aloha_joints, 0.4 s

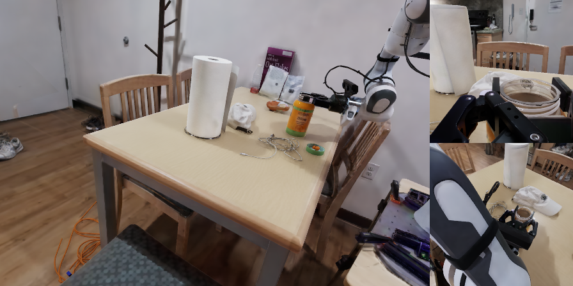R joints -16 36 -31 -125 112 79 29, 574 -224 174, 85 53 1, 53 -85 -1, 62. Camera 137 826 408, 58 -69 -43, -71 -69 14
[-0.278, 0.627, -0.550, -2.183, 1.951, 1.385, 0.502, 0.71]

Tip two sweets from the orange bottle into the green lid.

[-0.276, 0.622, -0.553, -2.184, 1.940, 1.404, 0.503, 1.00]
